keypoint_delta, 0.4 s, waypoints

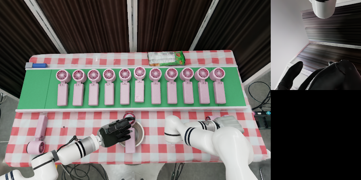R 385 798 123, 8 98 20, 94 -15 32, 48, tips -31 93 118, -47 131 134, -42 84 79, -49 82 58, -69 84 49. L -20 655 134, 62 -59 52, 40 81 44, 46, tips 17 93 119, 37 130 140, 40 86 94, 46 86 65, 62 90 52. Camera 889, 0 93 37, 100 0 0

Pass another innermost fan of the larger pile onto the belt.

R498504495508502490499502488t500500500i500500500m500500500 L500500500503504502498495498i500500500l500500500
